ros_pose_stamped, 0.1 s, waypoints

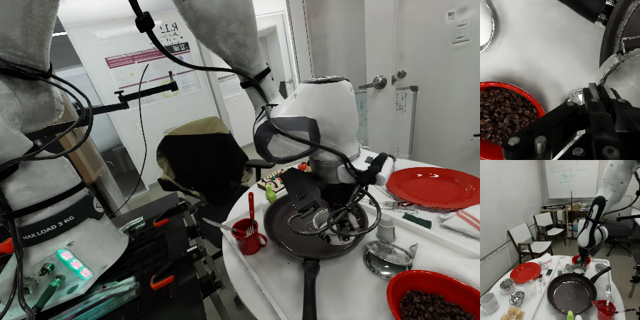R 505 -197 136, 4 1 -100, 40 92 2, 7. Camera 228 -453 506, 31 88 -35, 87 -41 -26
pose: {position: {x: 0.5048, y: -0.1971, z: 0.1357}, orientation: {x: 0.204, y: 0.979, z: 0.009, w: 0.016}}
gripper: {position: 0.0075}

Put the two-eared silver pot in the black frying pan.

pose: {position: {x: 0.5520, y: -0.1198, z: 0.1357}, orientation: {x: 0.221, y: 0.975, z: -0.001, w: 0.001}}
gripper: {position: 0.0004}
